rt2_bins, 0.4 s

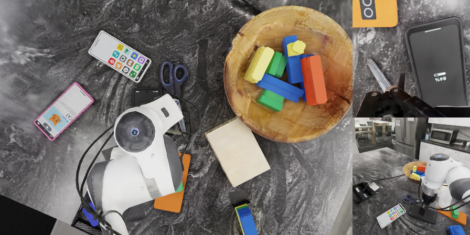R 459 265 42, 1 0 -100, -3 100 0, 88. Camera 499 204 972, -1 -1 -100, 25 -97 0

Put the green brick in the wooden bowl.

0 101 110 138 128 127 72 0
